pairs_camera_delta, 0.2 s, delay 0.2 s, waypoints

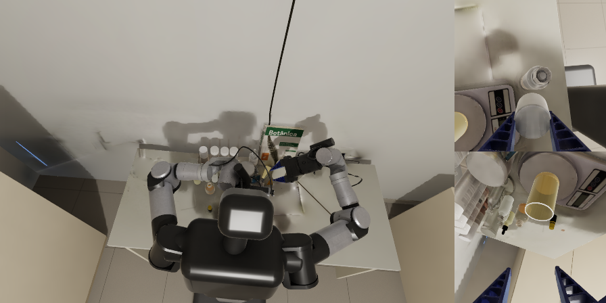R 223 112 1237, -66 32 68, 21 95 -25, 46. L 128 259 1160, 47 62 62, -15 75 -64, 34. Camera 1408, 1 -52 -86

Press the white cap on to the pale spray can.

R: position x=+34 y=-15 z=+11 rotation rx=-13.0 ry=+16.1 rz=-4.5 grip=-1 | L: position x=+21 y=+46 z=+12 rotation rx=+12.0 ry=-4.7 rz=+17.3 grip=-34
